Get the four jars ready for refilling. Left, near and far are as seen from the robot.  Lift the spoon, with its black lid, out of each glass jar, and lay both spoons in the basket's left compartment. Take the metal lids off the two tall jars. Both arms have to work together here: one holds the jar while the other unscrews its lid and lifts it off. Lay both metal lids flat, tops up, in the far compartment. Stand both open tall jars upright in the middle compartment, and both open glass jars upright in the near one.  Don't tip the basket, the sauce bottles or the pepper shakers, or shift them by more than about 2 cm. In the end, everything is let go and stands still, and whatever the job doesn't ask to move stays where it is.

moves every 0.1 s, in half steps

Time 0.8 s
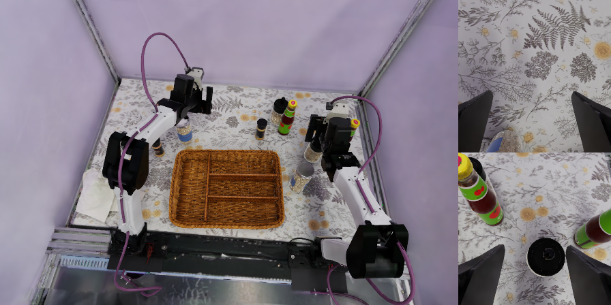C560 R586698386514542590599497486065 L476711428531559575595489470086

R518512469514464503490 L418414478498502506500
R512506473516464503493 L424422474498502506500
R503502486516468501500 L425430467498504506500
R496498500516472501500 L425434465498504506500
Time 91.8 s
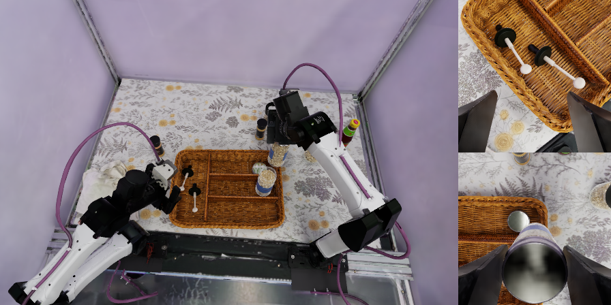C560 R544684371501579561600499499059 L459707335555558560574500433076

R424454524510512501490
R423456520508512499490
R433460513508512499490
R432468499508512499490
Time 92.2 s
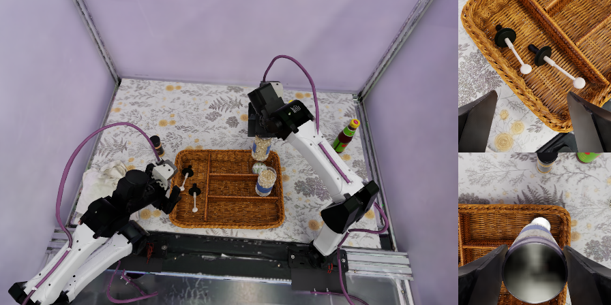C560 R530682375501579561600500498059 L459707335555558560574500433076

R433476485508512499490
R439486460508512499490
R444492446508512499490
R471490456508512499490
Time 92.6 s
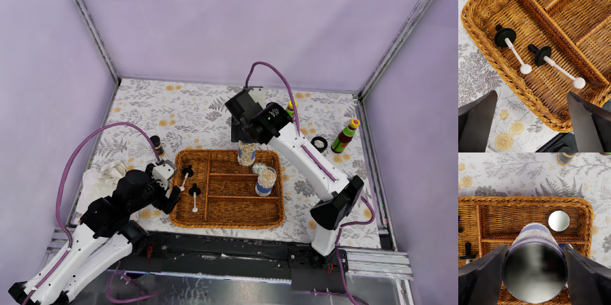C560 R517683370501579561600500498059 L459707335555558560574500433076

R490500449508512497490
R502510442508514497490
R505510433510512497490
R501490436514510503490
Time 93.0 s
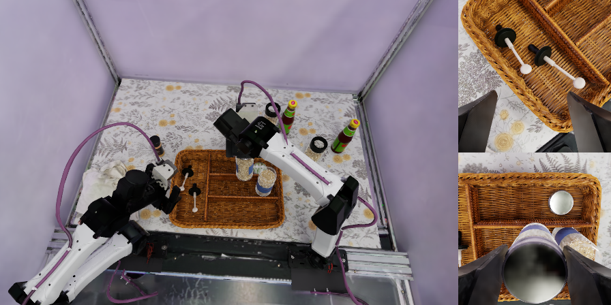C560 R515693360507582556600494497059 L459707335555558560574500433076

R496472448519508511490
R501468464521510510490
R506470475521512508490
R507474481519510507490
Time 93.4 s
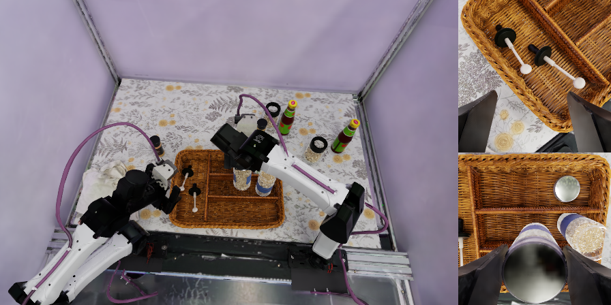C560 R514694353505582557600496496059 L459707335555558560574500433076

R505474486516508505490
R507474489516508505490
R508472493516506505490
R510474495516506505490
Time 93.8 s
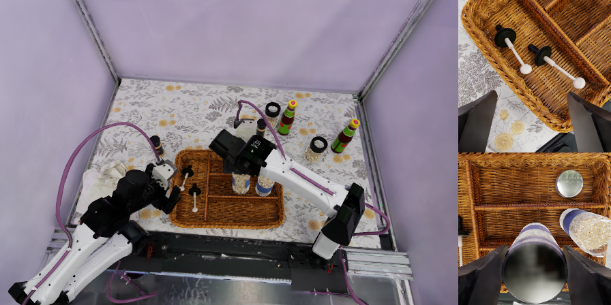C560 R513696351506582557600497495059 L459707335555558560574500433076

R510476495516506505490
R510472497516506505490
R508468499516506505490
R508462501516504505490
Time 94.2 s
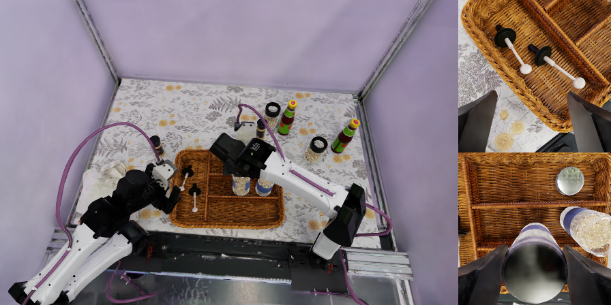C560 R514698350506582557600497494059 L459707335555558560574500433076

R508460503516504505490
R510460501516504503490
R510462501516504503490
R510466501514504503490
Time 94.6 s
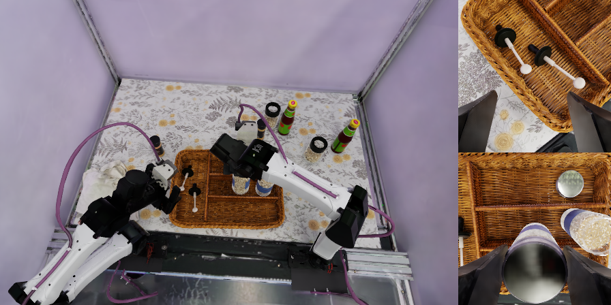C560 R514696350505579561600499494059 L459707335555558560574500433076

R508476503510504501490
R506490504504504498490
R502502504
R500506500
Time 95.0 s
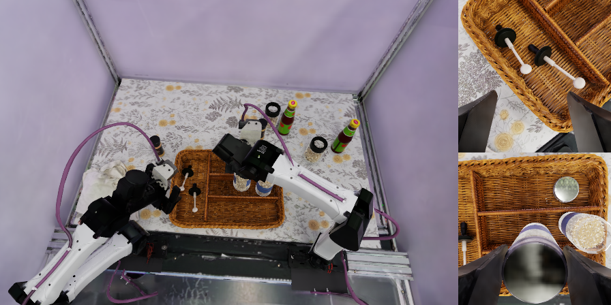C560 R515693350505577564600500492059 L459707335555558560574500433076

R498506500
R496506500
R494504502
R494504502
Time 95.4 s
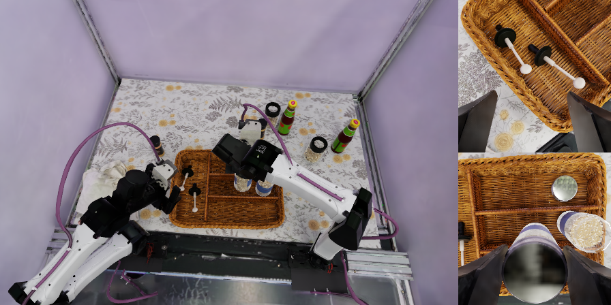C560 R515693350506577563600499492059 L459707335555558560574500433076

R494502502
hold
hold
hold
